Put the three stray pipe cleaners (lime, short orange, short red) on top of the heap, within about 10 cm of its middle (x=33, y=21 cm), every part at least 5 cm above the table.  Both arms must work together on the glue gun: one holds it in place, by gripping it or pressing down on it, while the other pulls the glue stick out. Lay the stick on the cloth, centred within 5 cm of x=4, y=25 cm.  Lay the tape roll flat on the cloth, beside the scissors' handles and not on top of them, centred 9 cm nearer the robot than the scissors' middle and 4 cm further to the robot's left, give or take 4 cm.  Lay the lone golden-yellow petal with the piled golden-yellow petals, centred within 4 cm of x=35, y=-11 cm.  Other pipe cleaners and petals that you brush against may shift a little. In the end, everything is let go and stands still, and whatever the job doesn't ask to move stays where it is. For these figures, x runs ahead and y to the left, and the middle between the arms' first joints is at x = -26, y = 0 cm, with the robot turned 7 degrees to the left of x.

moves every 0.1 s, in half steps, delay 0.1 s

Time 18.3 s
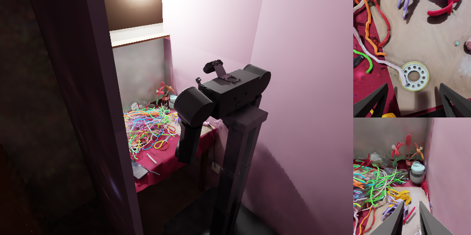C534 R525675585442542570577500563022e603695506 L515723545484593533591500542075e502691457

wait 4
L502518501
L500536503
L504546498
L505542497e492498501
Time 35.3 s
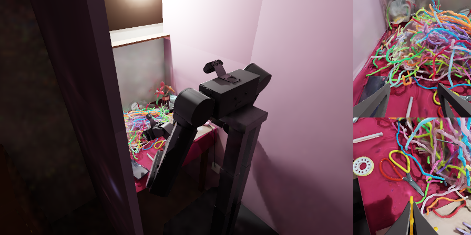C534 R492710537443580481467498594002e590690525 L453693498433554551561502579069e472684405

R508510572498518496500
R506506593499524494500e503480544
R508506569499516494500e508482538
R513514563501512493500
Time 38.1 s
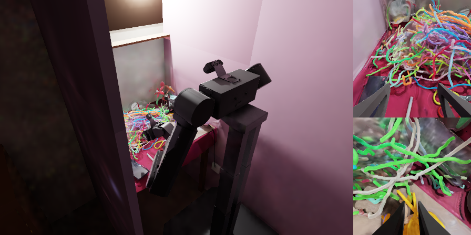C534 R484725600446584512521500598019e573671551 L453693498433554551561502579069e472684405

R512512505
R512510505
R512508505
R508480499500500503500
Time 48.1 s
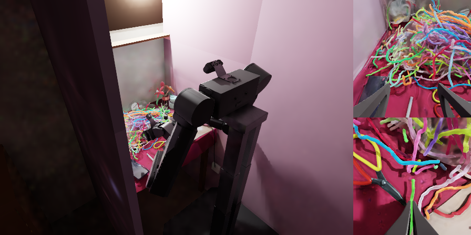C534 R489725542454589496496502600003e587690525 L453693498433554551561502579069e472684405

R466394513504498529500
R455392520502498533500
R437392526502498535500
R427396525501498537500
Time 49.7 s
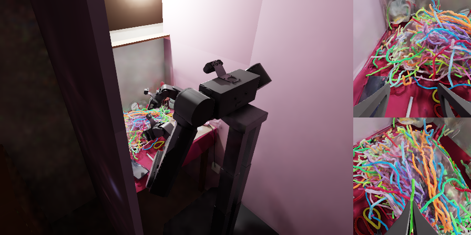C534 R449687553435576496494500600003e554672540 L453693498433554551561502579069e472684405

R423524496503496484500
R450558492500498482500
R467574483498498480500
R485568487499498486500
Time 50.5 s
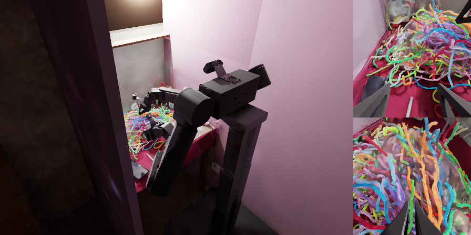C534 R435698554443582495494501600014e539658543 L453693498433554551561502579069e472684405

R496502492504496498500
hold
hold
R497500497
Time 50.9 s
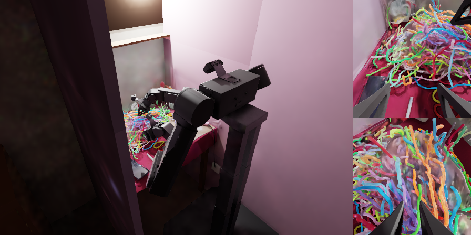C534 R434698552443582495492500600023e539657544 L453693498433554551561502579069e472684405

R507478498500500503500
R518456500499500507500
R531438497499502520500
R547442503499504523500
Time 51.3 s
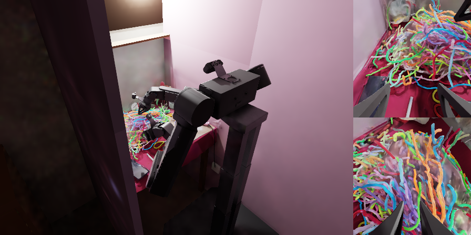C534 R436692552441581496492500600023e542659544 L453693498433554551561502579069e472684405

R552464499499504520500e572544513
R540474499499506517500e558530512
R531482497503502513500
R523488488499500510500
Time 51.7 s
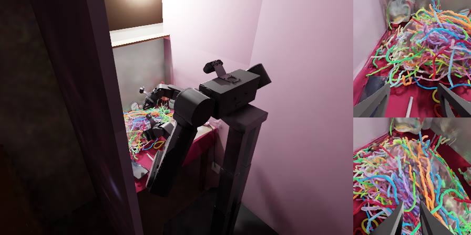C534 R444686554432574498497500600023e553666546 L453693498433554551561502579069e472684405

R522494490499500507500
R521494497499502507500
R520494501499502507500
R521494499499502507500
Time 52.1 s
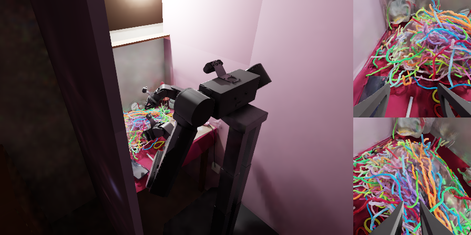C534 R447684552429570498497500600023e557669545 L453693498433554551561502579069e472684405

R521494499501502506500
R516496500
R510498501
R507500501
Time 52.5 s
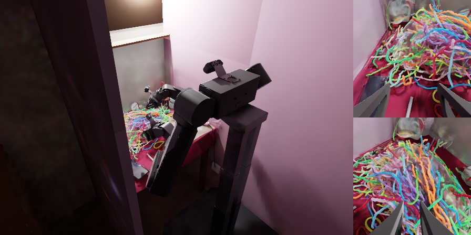C534 R449683552427568499498499600023e559671545 L453693498433554551561502579069e472684405

R507502501
R507504501
R507504501
R506502502
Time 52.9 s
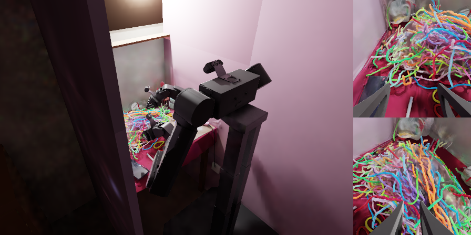C534 R449683552427568499498499600023e560671545 L453693498433554551561502579069e472684405

hold
hold
hold
hold
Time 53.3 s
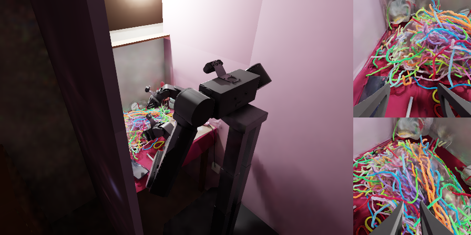C534 R450683552427568499498499600023e561672545 L453693498433554551561502579069e472684405

hold
R504506498e503504497
R511516493501494498500e508510494
R523532485501488496500e517518488
R534546484502484494500e525524482
R545560477504478493500e532530477
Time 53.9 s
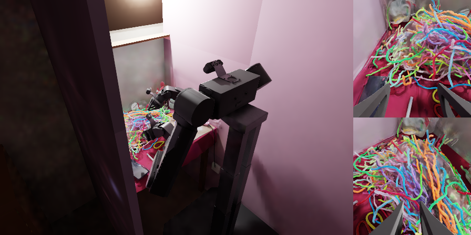C534 R453687549428569495492499600023e563674543 L453693498433554551561502579069e472684405

R557568472503476490500e537534471
R568576468505474488500e543536468
R573578465505470488500e545536465
R582580464503470487500e546534463
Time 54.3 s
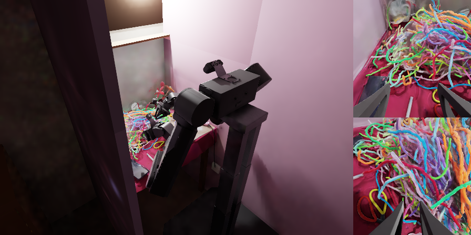C534 R465701542435574483471496596023e570681537 L453693498433554551561502579069e472684405

R585576464502472488500e546532463
R589576465502472488500e546528463
R585568467502474488500e542524465
R576554472501478490500e536520470
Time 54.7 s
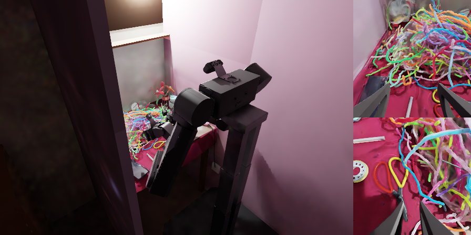C534 R483716534447580471449497586023e580687530 L453693498433554551561502579069e472684405

R565544476501480493500e529514475
R550532484501486493500e523510482
R529518490501492496500e513506490
R508504496e504502495
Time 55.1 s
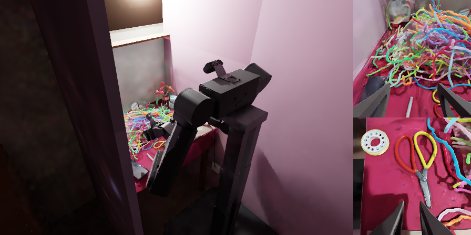C534 R495725529456583465438500579023e585690525 L453693498433554551561502579069e472684405

hold
hold
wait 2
R494520501
R492540501
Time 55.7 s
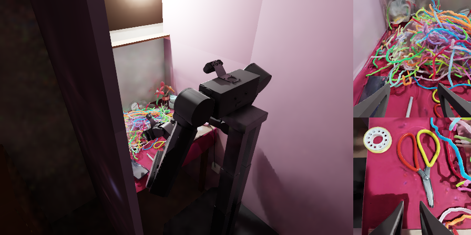C534 R496726530456583466437499578023e586690525 L453693498433554551561502579069e472684405

R491542495
R497542495e501488527
R489524501e495484535
R493518518501496496500
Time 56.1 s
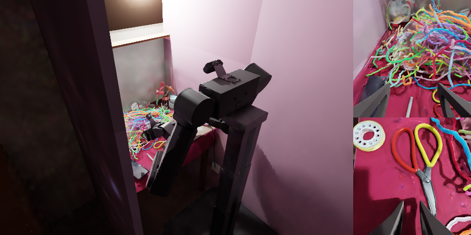C534 R494732528454582465438499578023e586689526 L453693498433554551561502579069e472684405

R483508527
R482506524
R482506522
R481506520
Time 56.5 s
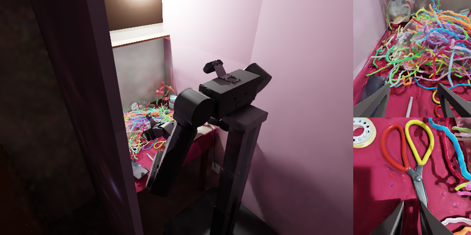C534 R491733533454582465438499578023e583687531 L453693498433554551561502579069e472684405

R491492508500502497500
R501476496e506500502
R499448494495512503500e519508487
R501434506499520504500
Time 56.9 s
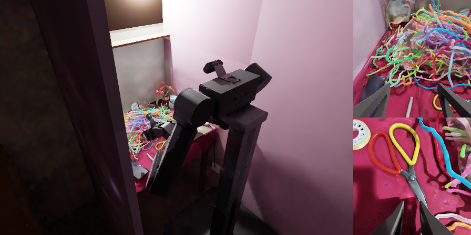C534 R490730535455583466440501580023e582686533 L453693498433554551561502579069e472684405

R501456508501514506500
R497482497
R495496496
R497498497
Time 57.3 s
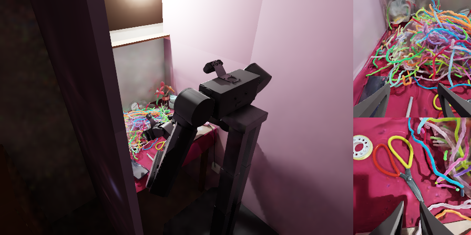C534 R491723536451582469446500584023e585688530 L453693498433554551561502579069e472684405

R497498497
R495498496
R495498496
R497498497
hold
R496500502500504500500e498500499
R492500509498510499500e500502497
R489502517500518497500e501502496
R484504526500528497500e502504494
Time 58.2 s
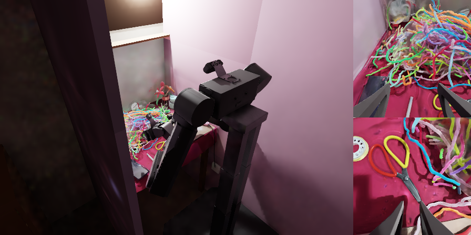C534 R490723538450582472451500587023e585688530 L453693498433554551561502579069e472684405

R483504530500536497500e502504491
R487506534501540496500e505506488
R490508534501542496500e504506485
R492506538500544497500e504506485
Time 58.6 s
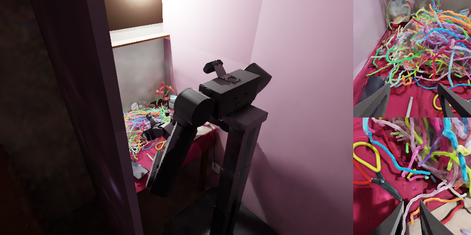C534 R487724548446583488479501598023e585688529 L453693498433554551561502579069e472684405

R495504537501546498500e502506486
R501502537501546498500e503508484
R505502528498542499500e501508483
R509502526498540499500e500506484
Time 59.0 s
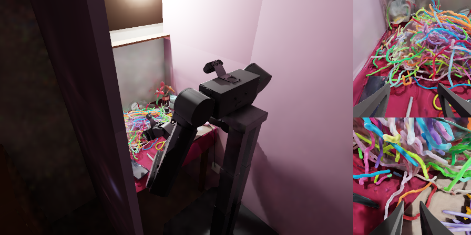C534 R488725560447584509516500599023e586689527 L453693498433554551561502579069e472684405

R509500520500536500500e500506487
R507500514499528502500e499506489
R505502504499518502500e499504489
R501502498500512500500e498504490
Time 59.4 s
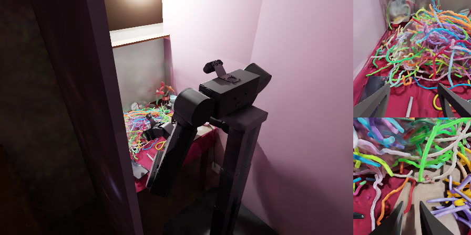C534 R491724567451584522541500591023e587690526 L453693498433554551561502579069e472684405

R499502492e496502492
R493500486
R493502486
R493502486
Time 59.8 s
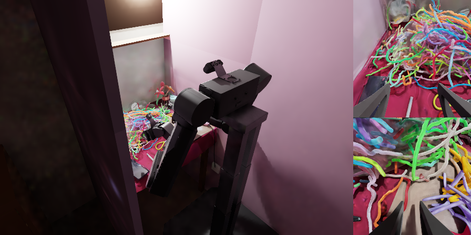C534 R492724568452584525545499589023e587690526 L453693498433554551561502579069e472684405

R493502486
R493502486
R496502489
R498502496
hold
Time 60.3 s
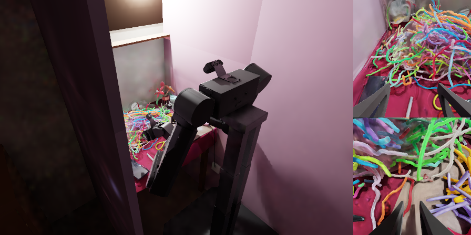C534 R491724566452584524544500590023e587690525 L453693498433554551561502579069e472684405

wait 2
R496518499
R493536499
R497542497
R503542500
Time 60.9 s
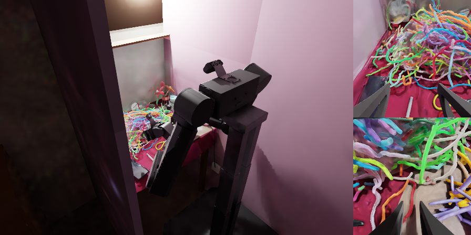C534 R489727566451583525544500590023e586690525 L453693498433554551561502579069e472684405

R503530503
R503528500
R502526501
R502528501
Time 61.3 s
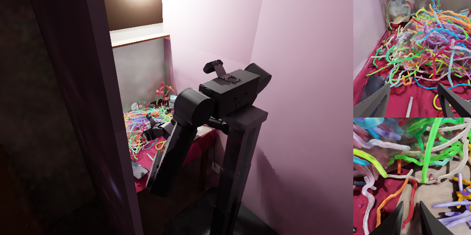C534 R489731566451584525544500590023e586690524 L453693498433554551561502579069e472684405

R504520501
R503512500
R502510501497498497495
R502510501497498497495
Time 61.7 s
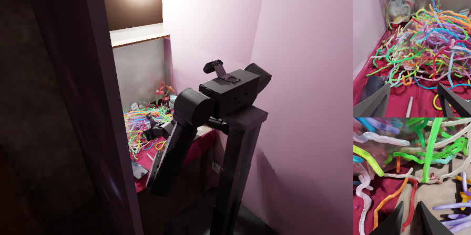C534 R489733566451584524544500590022e586690524 L453693498433554551561502579069e472684405

R505510504498500499492
R506510505498502499492
R506512505498502496493
R506510502498500496495
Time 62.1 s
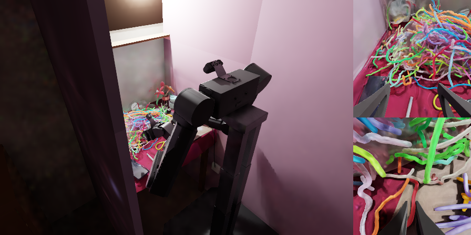C534 R489733566451584524544500590010e585690524 L453693498433554551561502579069e472684405

R504510501498500499495
R504510498498500499495
R507510498
R507510498
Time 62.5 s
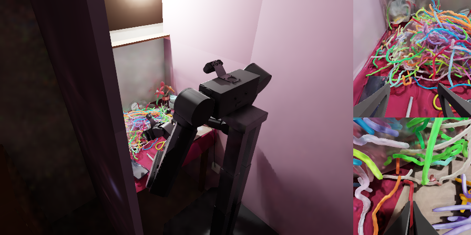C534 R489733566451584524544499590003e585690525 L453693498433554551561502579069e472684405

R507510498
R506496499498500499506
R506482499
R505462497
R504442495
R505418491505500512500
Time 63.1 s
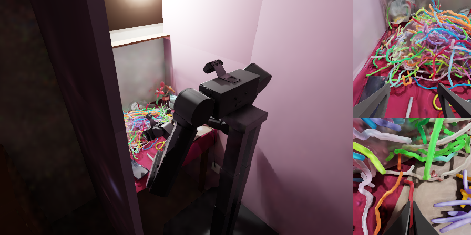C534 R490732565454586522543500590003e586690524 L453693498433554551561502579069e472684405

R507404488509500518500
R508430496507500514500
R508462509506500508500
R509480518505502504500
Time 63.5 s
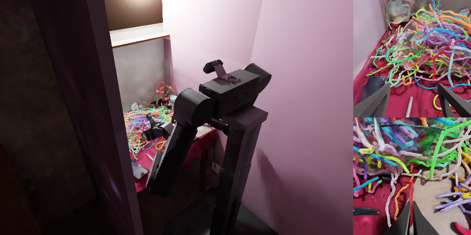C534 R490721561448582523542501591003e588691522 L453693498433554551561502579069e472684405

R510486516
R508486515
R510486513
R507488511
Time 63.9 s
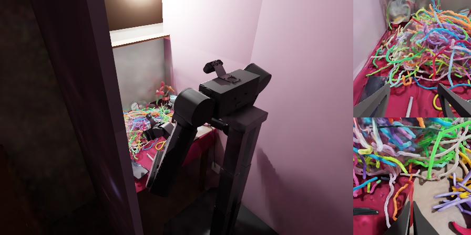C534 R491720562448582524543501590003e588691522 L453693498433554551561502579069e472684405

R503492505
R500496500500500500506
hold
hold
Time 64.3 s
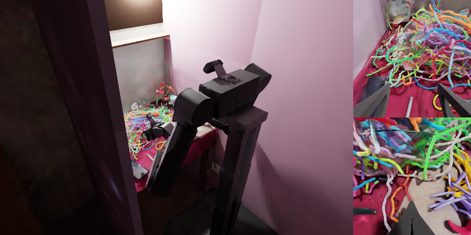C534 R491719563448582525543500590000e589691522 L453693498433554551561502579069e472684405

hold
R514508496498510499522
R525512492498516496522
R524516484498514496515
R510508485498508499500
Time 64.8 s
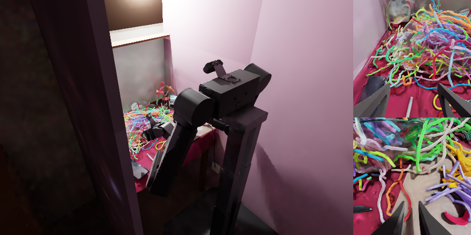C534 R496721563452583528550499587021e591692520 L453693498433554551561502579069e472684405

R499504486499506502500
R495504488
R496510483499504502500
R499512486
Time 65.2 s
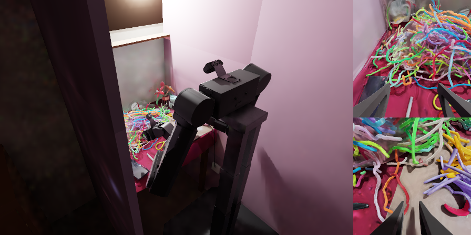C534 R499723562454583530554499584021e593693518 L453693498433554551561502579069e472684405

R497510485497504500500
R496510486
R492504488
R491502490
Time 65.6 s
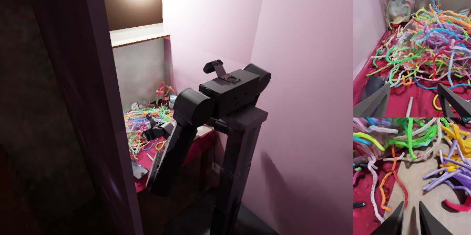C534 R500724562455584531556499583021e593693516 L453693498433554551561502579069e472684405

R491502490
R488502490
R488502490
R491502492
R497500497
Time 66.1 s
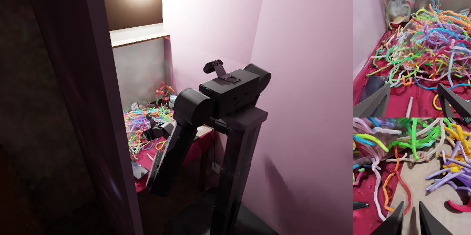C534 R499724561455584531556500583021e593694515 L453693498433554551561502579069e472684405

hold
hold
R494518501500502500500
R490536502500504500500
R496544499
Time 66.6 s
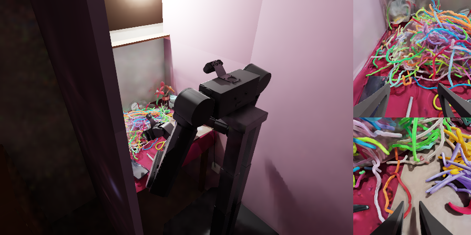C534 R498725561454582532557500582021e592694515 L453693498433554551561502579069e472684405

R498538499
R500526503
R500524500
R498522499
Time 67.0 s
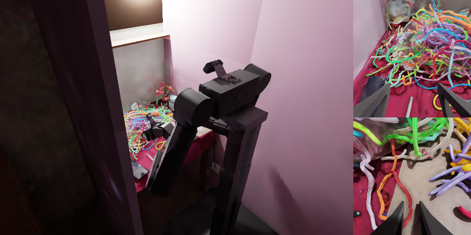C534 R498731561455583532558500582021e591694514 L453693498433554551561502579069e472684405

R498522499
R498516499
R498510499
R500510497498502499495
